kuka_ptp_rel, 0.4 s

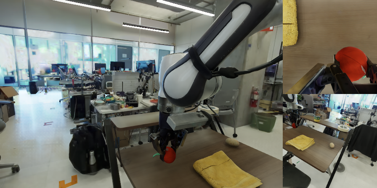R joints 21 50 -1 -93 -1 144 19, 639 235 75, 0 -1 -100, -4 100 -1, 42. Camera 252 513 379, 90 -40 -18, -40 -92 3

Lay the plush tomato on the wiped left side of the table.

PTP_REL {A1 -0.22, A2 2.42, A3 0.04, A4 1.18, A5 0.41, A6 1.23, A7 -0.30}
GRIP(9.0)
